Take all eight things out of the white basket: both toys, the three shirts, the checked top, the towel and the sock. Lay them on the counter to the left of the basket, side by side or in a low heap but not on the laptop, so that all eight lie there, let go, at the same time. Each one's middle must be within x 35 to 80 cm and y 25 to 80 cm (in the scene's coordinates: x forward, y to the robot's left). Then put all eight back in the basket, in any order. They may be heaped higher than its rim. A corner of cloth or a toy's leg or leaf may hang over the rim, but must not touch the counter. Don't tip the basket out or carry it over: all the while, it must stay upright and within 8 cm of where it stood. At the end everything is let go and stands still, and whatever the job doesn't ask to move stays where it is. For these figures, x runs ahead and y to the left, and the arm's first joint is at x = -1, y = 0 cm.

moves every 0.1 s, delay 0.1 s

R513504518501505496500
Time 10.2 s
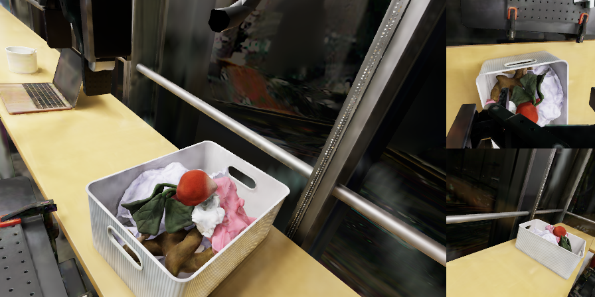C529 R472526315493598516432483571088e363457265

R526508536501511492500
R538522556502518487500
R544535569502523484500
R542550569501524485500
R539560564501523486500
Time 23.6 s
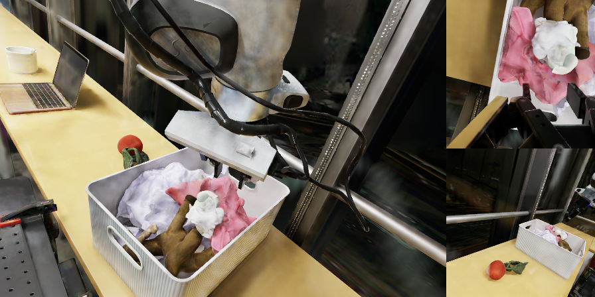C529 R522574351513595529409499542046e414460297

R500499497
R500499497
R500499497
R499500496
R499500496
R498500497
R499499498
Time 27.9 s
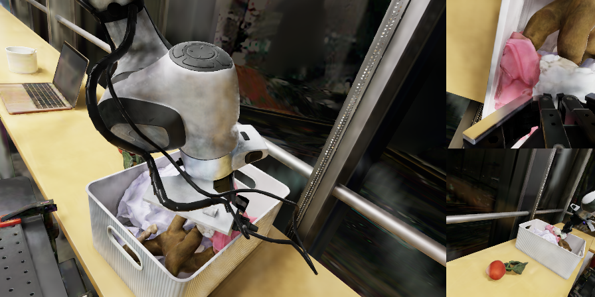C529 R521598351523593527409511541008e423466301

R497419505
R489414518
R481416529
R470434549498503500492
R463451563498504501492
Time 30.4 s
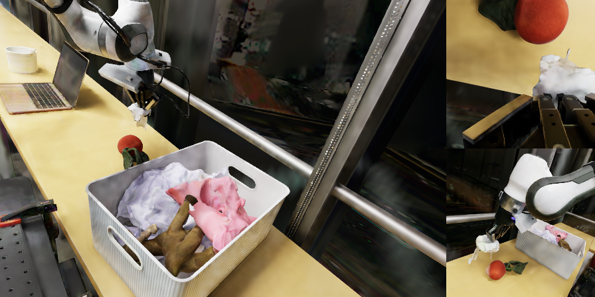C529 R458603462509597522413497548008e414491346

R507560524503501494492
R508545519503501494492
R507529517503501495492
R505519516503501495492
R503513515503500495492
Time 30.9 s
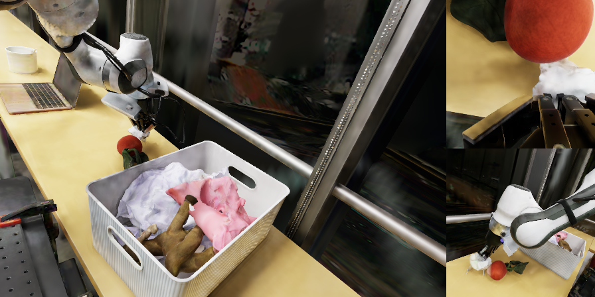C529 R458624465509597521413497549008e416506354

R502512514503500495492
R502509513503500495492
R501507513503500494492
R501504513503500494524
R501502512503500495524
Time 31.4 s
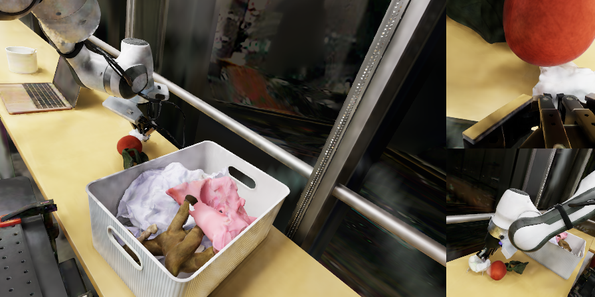C529 R459627466509597522413497549008e417508355

R501502512503500495523
R501502511502500495513
R500503509502500496500
R500503507501500497500
R501502504
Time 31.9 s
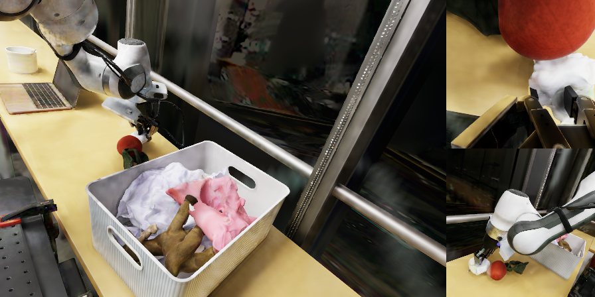C529 R459627468512596523413499549032e415509356

R502500501
R503499499
R502499499
hold
hold
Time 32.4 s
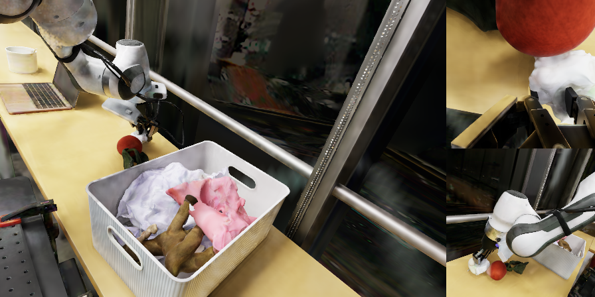C529 R459627469514596524413501549032e415510356

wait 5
R500478496
R502456493
R509431479499502501500
R514414463498503502500
R521415438495506504500
R524423419494509505500
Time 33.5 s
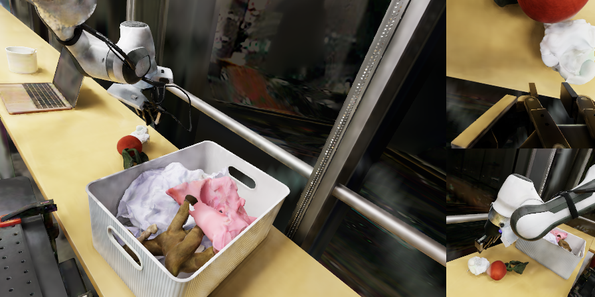C529 R466610468517595526414501552032e415501352

R526439406493510506500
R525451401493511507500
R525461399494511507506
R525465400494511507506
R526468401495511507508
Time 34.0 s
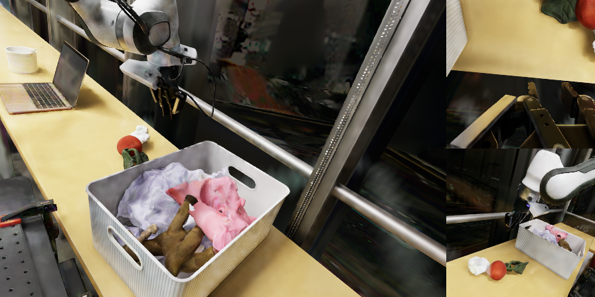C529 R483589441517597518424501565036e416480335

R526470403495511507500
R526472404496511507507
R527474406496511507500
R526477408497511507500
R526479410497511507500
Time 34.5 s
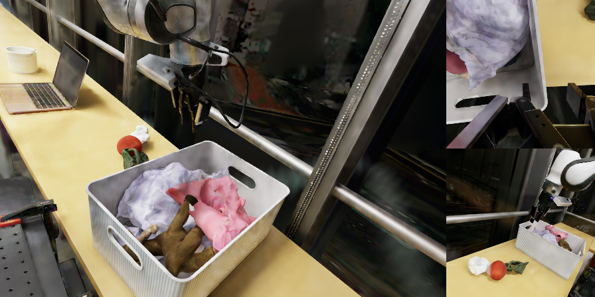C529 R501579407515598510436502577046e416469321

R523483418498510507500
R520485425499509507500
R513491440500506506500
R507495452500504506500
R498497470501501505500
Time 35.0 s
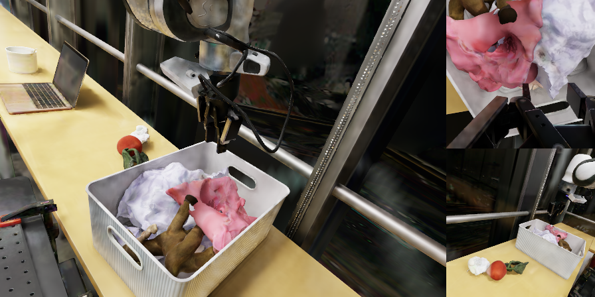C529 R516574379513599504448503585046e416465312

R491498483501499504500
R487498492502498504500
R485497496502498504500
R485496496502498504500
R486496496502498503500
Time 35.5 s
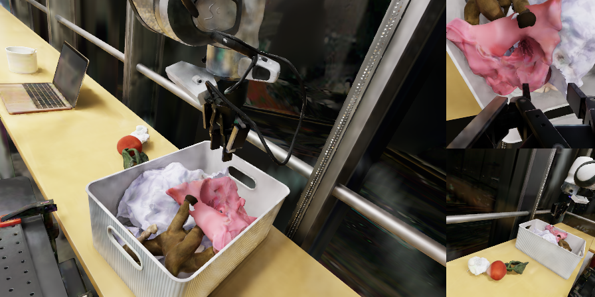C529 R518574374512599504449503586046e417465311

R486496496502498503500
R488496496501498503500
R491497496
R495498497
hold
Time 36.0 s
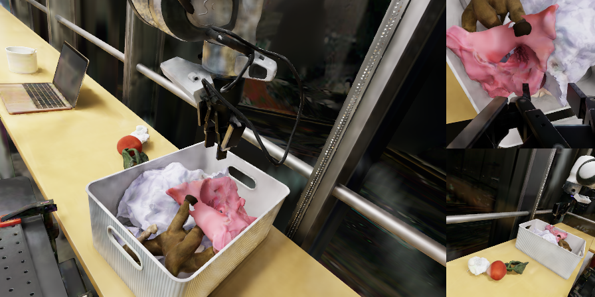C529 R514573373509599505448500585046e415464310

hold
R502502500
R503501501
R503501501
R503501501
R503501502
R503501502
R503501502
R503501502
R503522502
R503544502499501500500
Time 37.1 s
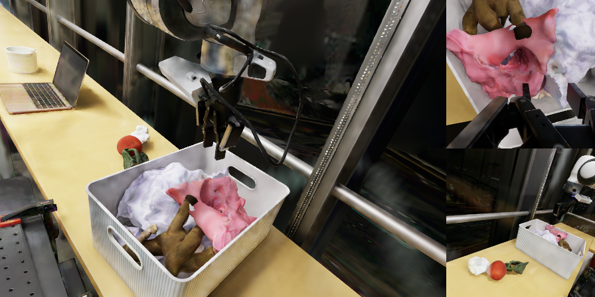C529 R514573372508600505448500585046e415463309

R504561503
R505569503
R504562503
R503550503
R503530503
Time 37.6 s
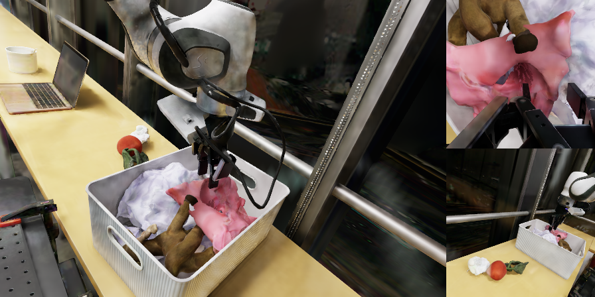C529 R514594372506600503448501585046e422470315

R502514503
R502504503
R502499503
R502499503
R501499503
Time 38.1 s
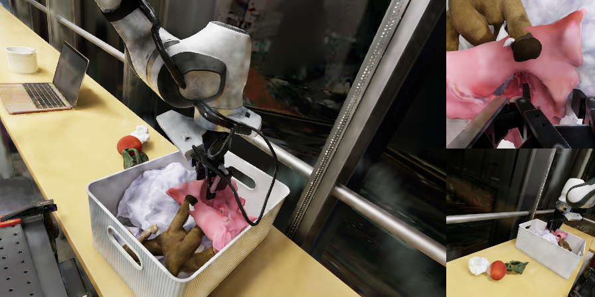C529 R514600372506600503448501585046e425472317

R501498503501501498460
R500498502501501498460
R499499501500501499460
R498500500500501499468
R497500500500501500478
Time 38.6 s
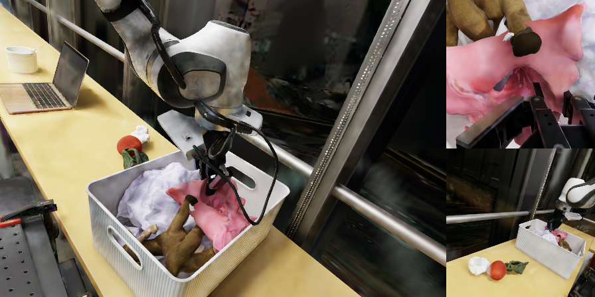C529 R515599373508600504448501585020e425472317

R497500500500501500483
R497500500500501500484
R497500500500501500485
R497499500500501500485
R497499500
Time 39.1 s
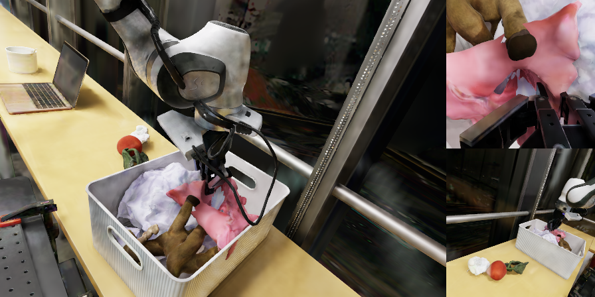C529 R515599373508600504448501586014e425472317

R497499499
R498499499
hold
hold
hold
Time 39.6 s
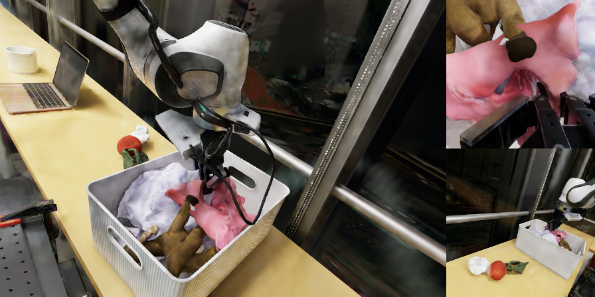C529 R514599373508600504449501586014e424472317

R500480500
R500460500
R493435503
R486417504
R468411510
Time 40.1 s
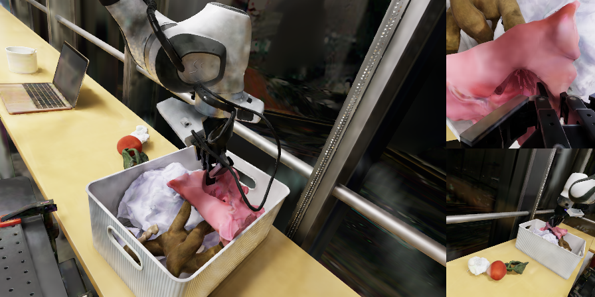C529 R514590374509599505449500586014e420469314

R454413515498499501490
R437428521498498501490
R426443523497497500490
R418459524497497500490
R416469524497498499490
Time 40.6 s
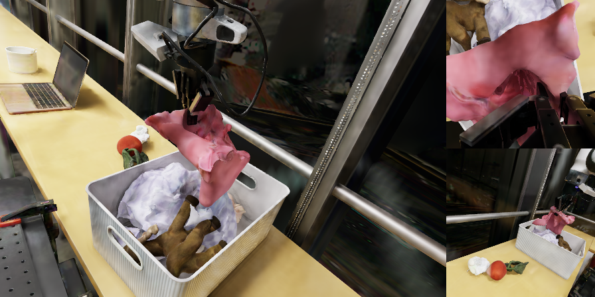C529 R495561384508599508448498585014e404458306

R415478523497498499490
R416483523496498499490
R418492523496498499490
R420499524497498498490
R423513523497498498490
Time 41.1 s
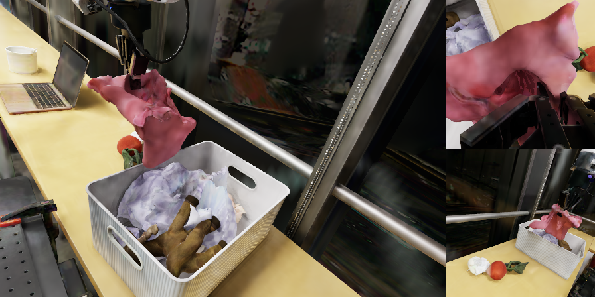C529 R461555398506599508445497584014e391454300

R427525524497498497490
R437542524498498497490
R445555524499498497490
R456569523500499497490
R464579522500499497490
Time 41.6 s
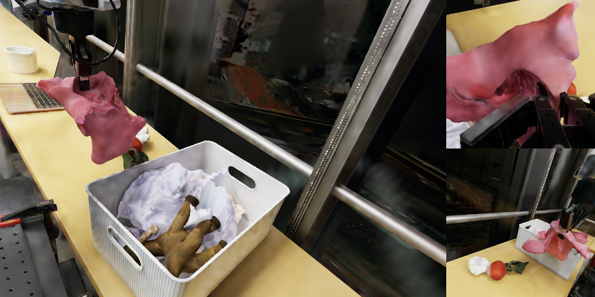C529 R431567406506600506444498583014e387454301

R471586522
R474589522
R478590522
R481590522
R488583519
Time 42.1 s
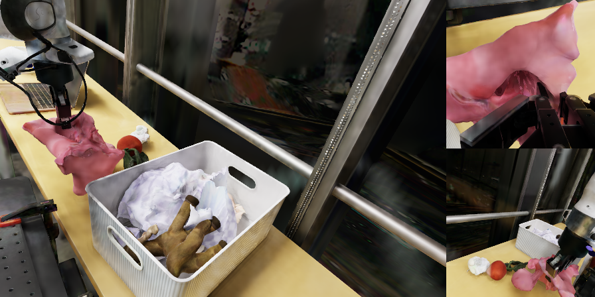C529 R418599410508599506444500583014e393460317

R494577518
R501558518
R505542519
R507529519
R507523518
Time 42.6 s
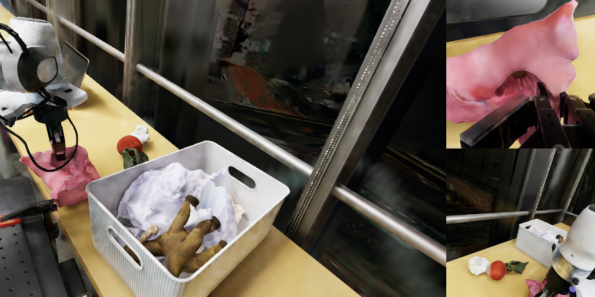C529 R414622410507600505444500583014e399470334

R506518516
R505516515
R504512514
R504509514
R505506514500498499517
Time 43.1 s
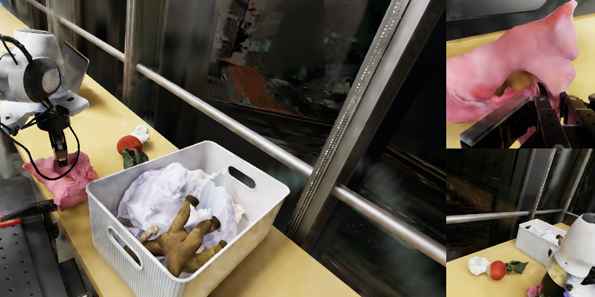C529 R415627411507600505444500583014e400474338

R505504513500498499517
R505504513500498499516
R504504512500498499507
R504505509
R503505506
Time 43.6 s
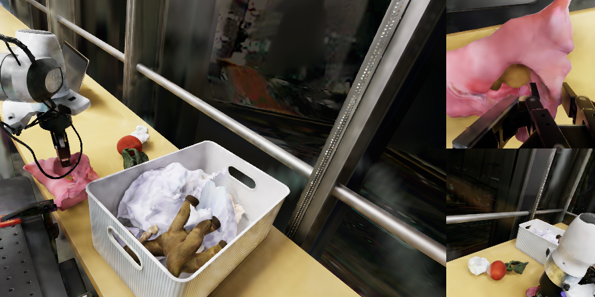C529 R415628413508599506443499582030e400474338

R502504502
hold
R501499498
R501498498
R500497498
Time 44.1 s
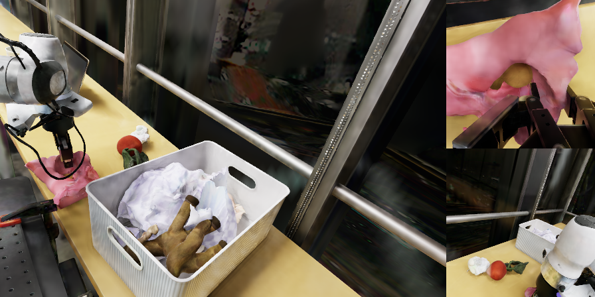C529 R416629415508599506442500582030e401476340

R499497498
R498497498
R498497499
R499497499
R499497498
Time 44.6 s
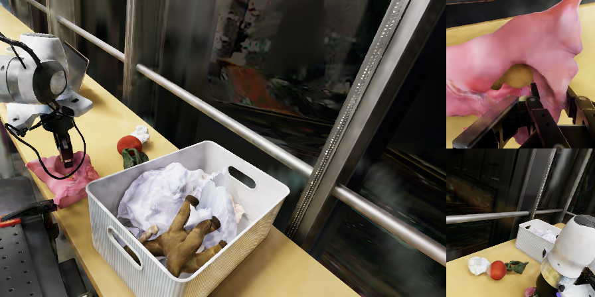C529 R416629415508599506443500582030e401476340

R500497498
R500498498
R500498498
R500499498
R499500498
R499500498
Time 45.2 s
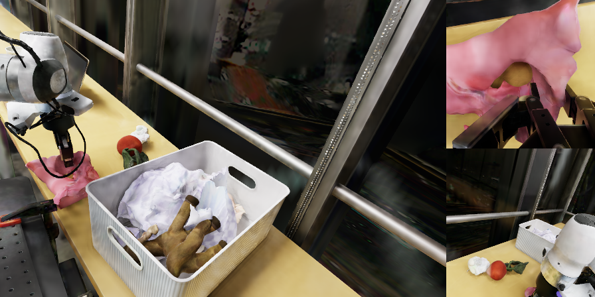C529 R416629415508599506443500582030e401476340

R499500498
R499500498
hold
R503480497
R506459496
R519437487501499499500
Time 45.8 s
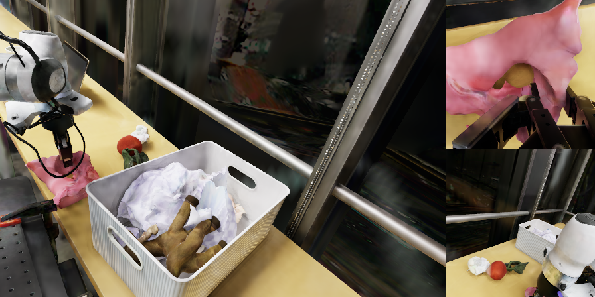C529 R416628414508599506443500582030e401475339

R530423477502497499500
R545424463503493499500
R554431452503491498500
R561444445504489498508
R562455443504488498508
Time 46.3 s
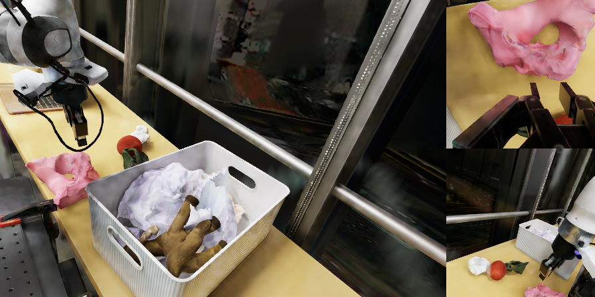C529 R432602406511599509440499580031e398461319

R563464444505487498514
R564468447506487497508
R567472450507487497514
R569473452508487497508
R572475454509487496513
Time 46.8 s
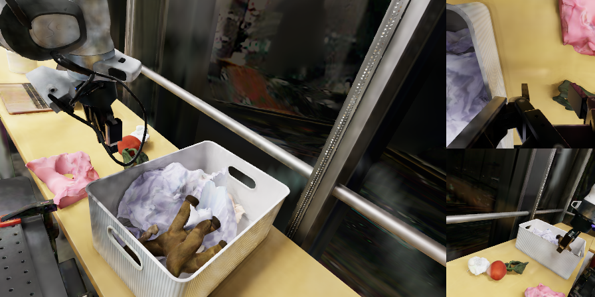C529 R457589384512598514430498571051e394455302

R574477454509487496507
R574479454509487496505
R575481455508487496500
R571483461507488496500
R568486466507488497500
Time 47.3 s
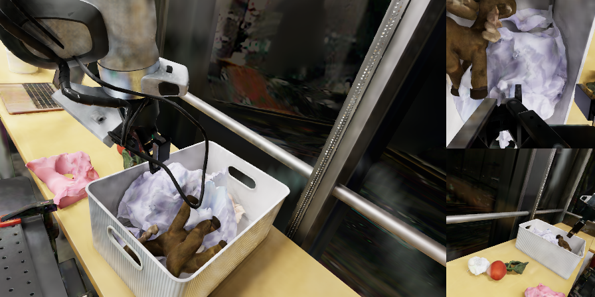C529 R483581363512596525421495560061e394454295

R558492476505491498500
R551498482504493499500
R539503493502495499500
R529505500501497499500
R521505505
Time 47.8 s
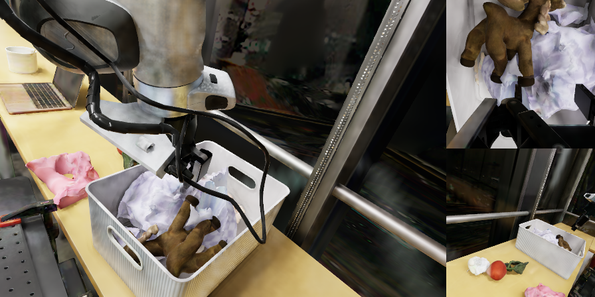C529 R497578352512595530416493554061e398454294

R517504506
R515503505
R515502505
R513502504
R510503502
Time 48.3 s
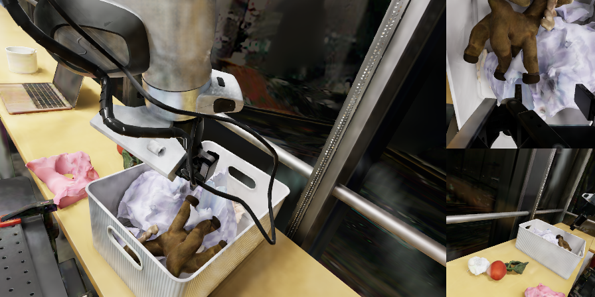C529 R500578352512595530416494553061e400455295

R505502501
R502501501
hold
R498498501
R497498501
